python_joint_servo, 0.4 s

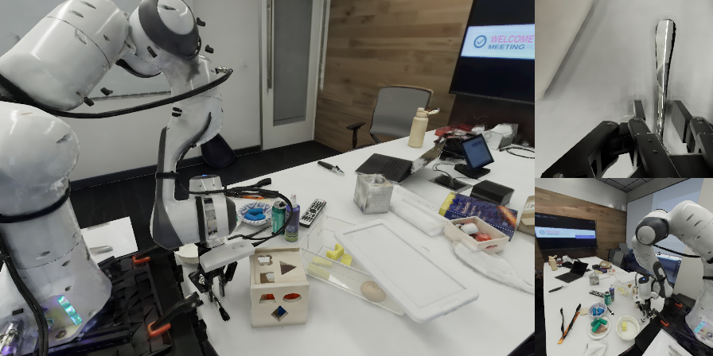R joints 36 55 -30 -144 -63 196 -17, 299 25 15, -6 -19 -98, -100 -6 7, 31. Camera 138 -520 655, 46 77 -45, 86 -51 0
arm.servo_j([0.629, 0.955, -0.517, -2.517, -1.106, 3.428, -0.301])
arm.gripper.move(0.031)

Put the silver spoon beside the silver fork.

arm.servo_j([0.631, 0.956, -0.519, -2.517, -1.105, 3.430, -0.301])
arm.gripper.move(0.000)
